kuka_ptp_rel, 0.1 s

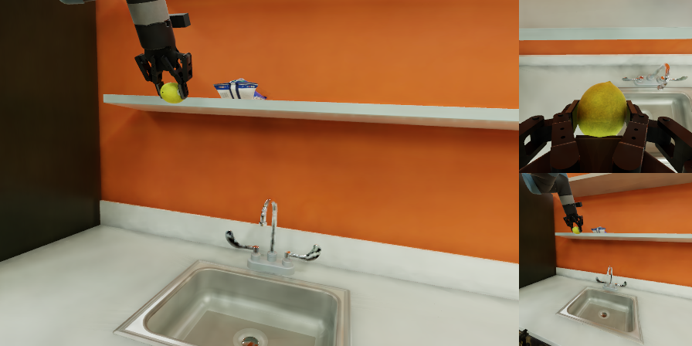R joints -208 -107 94 -104 -76 -25, 492 -45 625, 50 1 -87, 1 -100 0, 49. Camera -137 -476 552, 94 30 -16, 31 -95 6

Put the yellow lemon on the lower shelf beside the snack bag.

PTP_REL {A1 2.11, A2 2.45, A3 -4.26, A4 1.54, A5 -0.80, A6 1.66}
GRIP(35.4)
